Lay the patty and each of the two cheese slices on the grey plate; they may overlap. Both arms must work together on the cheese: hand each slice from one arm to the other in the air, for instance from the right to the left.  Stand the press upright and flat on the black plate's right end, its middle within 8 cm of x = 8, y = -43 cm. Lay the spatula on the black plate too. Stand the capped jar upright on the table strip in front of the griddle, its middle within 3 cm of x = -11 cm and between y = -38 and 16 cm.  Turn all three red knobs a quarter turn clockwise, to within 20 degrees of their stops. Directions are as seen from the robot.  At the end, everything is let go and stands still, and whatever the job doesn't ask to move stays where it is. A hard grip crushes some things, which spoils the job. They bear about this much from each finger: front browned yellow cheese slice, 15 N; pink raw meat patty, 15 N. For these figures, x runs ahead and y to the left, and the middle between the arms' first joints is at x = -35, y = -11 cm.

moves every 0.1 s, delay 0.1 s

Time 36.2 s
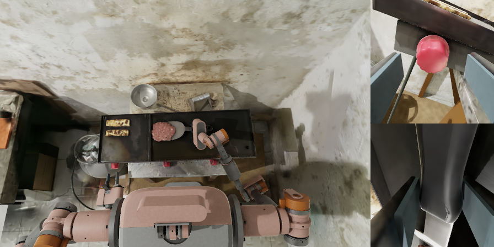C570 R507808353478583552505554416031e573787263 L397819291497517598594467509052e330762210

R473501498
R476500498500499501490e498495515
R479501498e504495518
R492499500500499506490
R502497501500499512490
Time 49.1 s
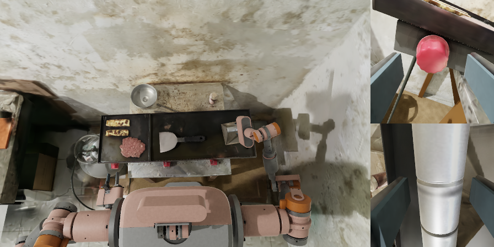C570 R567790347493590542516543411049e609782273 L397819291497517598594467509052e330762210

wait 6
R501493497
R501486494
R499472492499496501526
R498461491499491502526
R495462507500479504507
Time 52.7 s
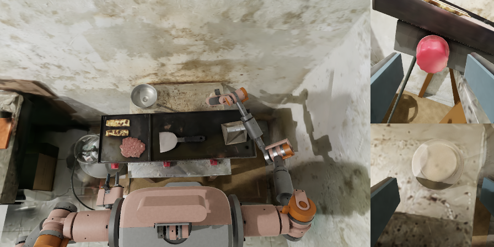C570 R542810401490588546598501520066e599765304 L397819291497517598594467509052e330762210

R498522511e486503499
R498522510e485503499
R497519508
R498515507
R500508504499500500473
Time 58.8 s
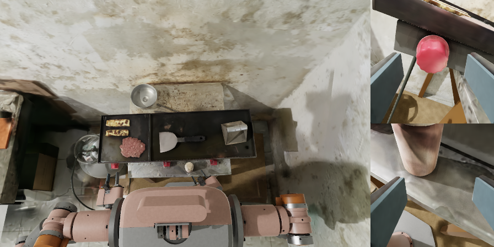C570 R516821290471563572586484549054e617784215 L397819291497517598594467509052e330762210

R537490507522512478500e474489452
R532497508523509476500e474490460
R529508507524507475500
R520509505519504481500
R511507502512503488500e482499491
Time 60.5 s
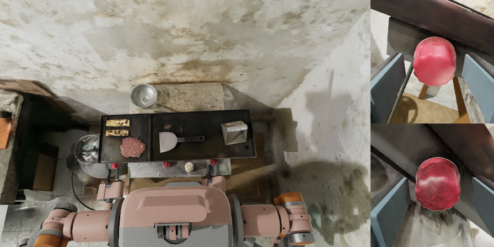C570 R538823304509520598571430508049e601781197 L396821299497517598594467508049e332762208

R501500503500500500484e497499497 L499500503500499500485e504501491
R500500500500500500494e496498496 L499500500501499500493
R501500500500500500495 L500500500500500500493
R500500500500500500494 L500500500500500499493
R500500500500500504504 L500500499501501505490
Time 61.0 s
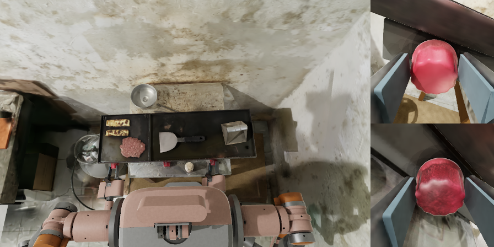C570 R538823305509520598572431508039e601781197 L396821301497517599594468509041e333763206

R500500500500500509500 L500500500501501510490
R500500500500499521500 L501500500502503522490
R501499500500499531500 L501500500503505531490e508502489
R501499500499499535500e522494497 L501500500504505536504e509503488
R501500500498499538500e524493497 L500499500504505540500
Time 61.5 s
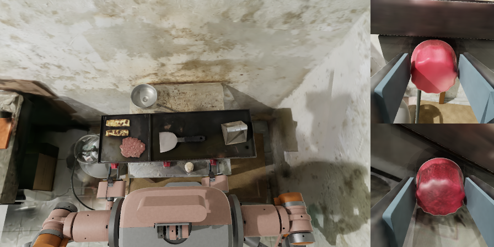C570 R538823305500523597592462509039e607780198 L397821300497513599600504503040e336764204

R502500500497500538500 L501500500504504540490
R502499500497500539500 L501501501504504539504
R502499500498500539500 L501501501504503540500
R502501500498500538500 L500501500504502540500
R502501501497500534500e516495503 L500501500504501537500
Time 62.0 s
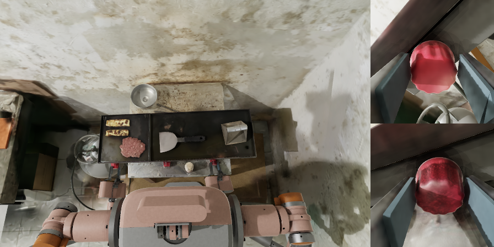C570 R538823305483523596592538507039e620778201 L398822300498506600567574497040e339766201

R501500500497500531500e512495501 L500500500504501534500
R502501500498500522500 L499500500503500523500
R501501500499499512500 L498500501502500513500e501502504
R500500500499500505500 L499499501501500506500e498501505
Re497499495
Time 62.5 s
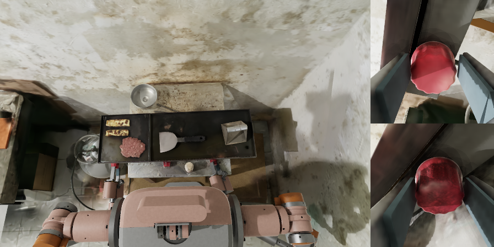C570 R538823305474519595569573504038e626776203 L398822300498501600529596499040e342768200

hold
hold
hold
hold
R500500500500500501514 L499500500500500502514
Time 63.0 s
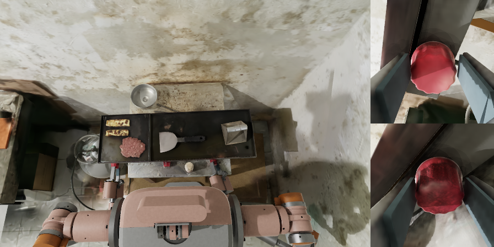C570 R538823305473520594569573504038e626776202 L398822300498501600529596499040e342768201

R500500500500500501509 L499500500500500501508
hold
hold
hold
hold
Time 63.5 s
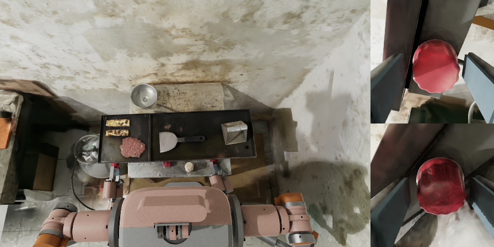C570 R538823305474519595567574504048e626776202 L398822300498501600527596500048e342768200

hold
R501499494 L500500491
R503498489 L501500483
R505496479 L515493478495496492500
R506495471 L530486475489492483500
R505496476 L541486484485494474500
R503497483e502491485 L546488494484496468500
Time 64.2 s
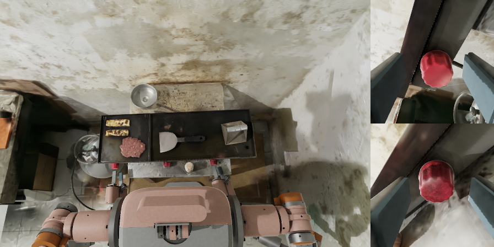C570 R541821298474519595568573504048e629773199 L406818292492511599543590493048e346767193

R501498492e498494488 L544492502484499465500
R500500496 L541497507485500464500
L540500508487500465500e511504494
L541502508488499464500e514505494
L539503507490496464500
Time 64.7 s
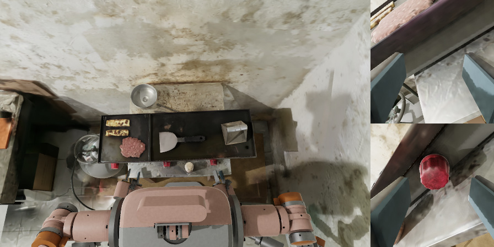C570 R542821294474520595568573504048e629770195 L429817294507538592589540477048e352769189

L540504505492494464500
L541504503494493464500
L541505502496492465500e528511495
L542504500498491466500e534511492
L542505498498490466500
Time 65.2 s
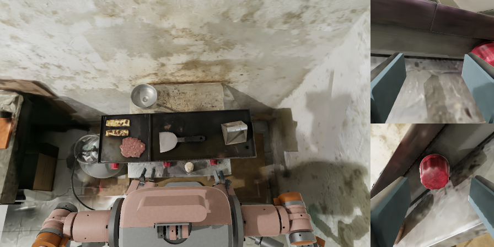C570 R542821294474520595568573504048e629770195 L450819296522537590594469489048e362775190

L540504497500489468500
L539502496502489469500
L530501496502492478500e532509501
L520501498502496488500e525504496
L509501499501498494500
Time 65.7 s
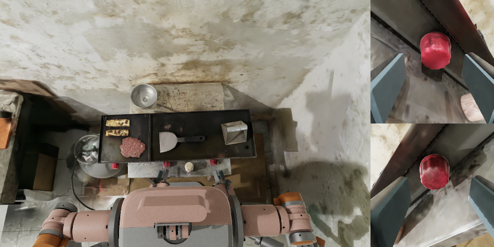C570 R542821294474520595568573504048e629770195 L467820295523523595567426502048e378781192

L502501500
hold
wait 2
L500501506
L500502513
L501503517
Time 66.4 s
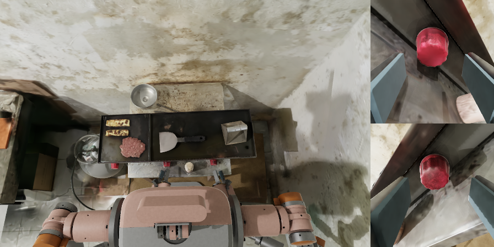C570 R542821294474520595568573504048e629770195 L469820296522521595563423503048e381782192

L502504519
L503503517
L503503514e509503504
L502502508499500500495e507501500
L500500503499499500495
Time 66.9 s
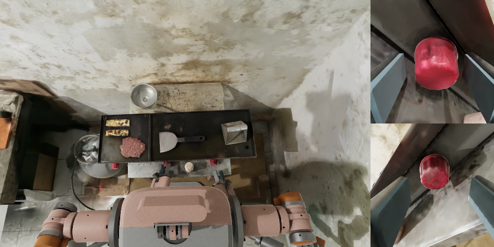C570 R542821294474520595568573504048e629770195 L470822304522522595563423503047e383784196

L500500500500500500491
L500500500500500500491
L500500500500500500492
L501500500500500500493
L500500500500500500495
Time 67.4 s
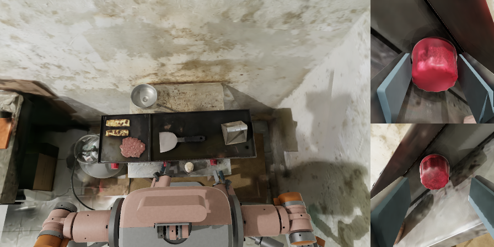C570 R542821294474520595568573504048e629770195 L470822305521522595563423503038e384784196

L500500500500500500495
L500500500502501505506
L500500500504502510500
L500500500509505522500
L500500500512507531500
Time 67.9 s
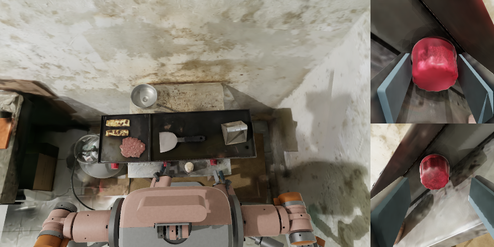C570 R542821294474520595568573504048e629770195 L470822305522520596572431498038e384784196

L500500500514507535500
L500499501515508538500
L500500501515507539500
L500500501515506540500
L500499501515505540500
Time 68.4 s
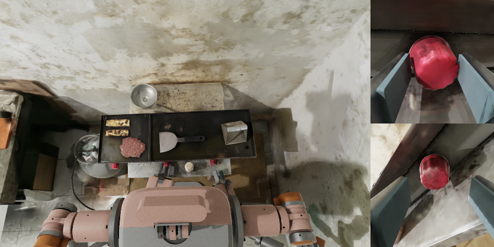C570 R542821294474520595568573504048e629770195 L471822304524512596597498476039e385784196

L500499501514504539500
L500500501513503537500
L500500501513503534500e501502504
L500500501509502524500e497503507
L501499501505501514500
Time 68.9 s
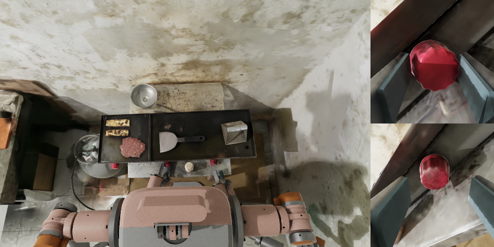C570 R542821294474520595568573504048e629770195 L471822304525506597574563477039e388783194

L500499501502500506500
hold
hold
hold
L500500501501500500514
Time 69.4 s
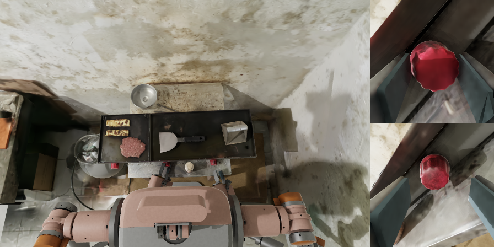C570 R542821294474520595568573504048e629770195 L471822304525506597565573479038e388783195

L500500501501500500508
hold
hold
hold
hold
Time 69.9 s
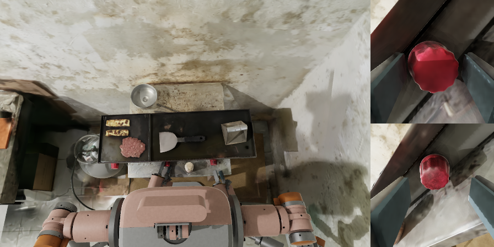C570 R542821294474520595568573504048e629770195 L471822305525505597565573479047e387783195

hold
L497498491497503500500
L494496483495505499500
L492496480494505499500
L492497479494506499500
L495498487496504499500
L498499496
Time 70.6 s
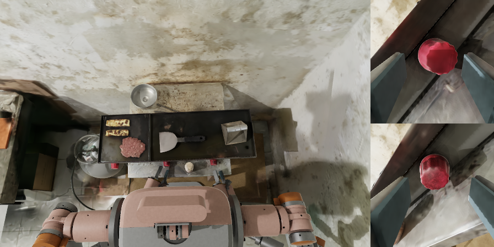C570 R542821294474520595568573504048e629770195 L468820298532511594564570470047e379780190

hold
hold
hold
hold
hold
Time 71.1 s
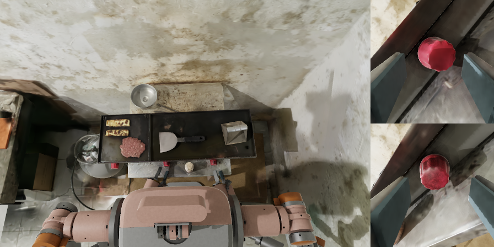C570 R542821294474520595568573504048e629770195 L468820297533513593564570468047e377779189

hold
hold
hold
hold
hold
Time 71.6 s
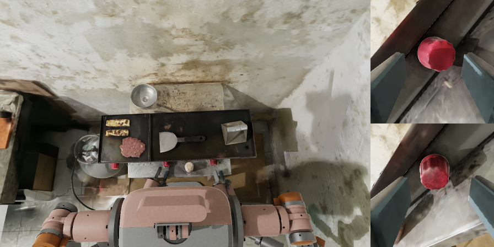C570 R542821294474520595568573504048e629770195 L468820297533513593564570468047e377779189

hold
hold
hold
hold
hold
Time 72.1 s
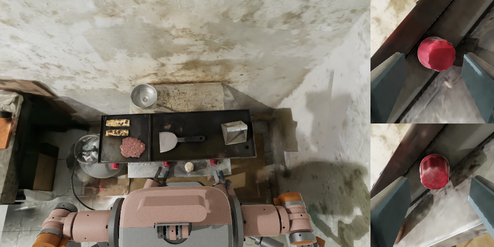C570 R542821294474520595568573504048e629770195 L468820297533513593564570468047e377779189

done
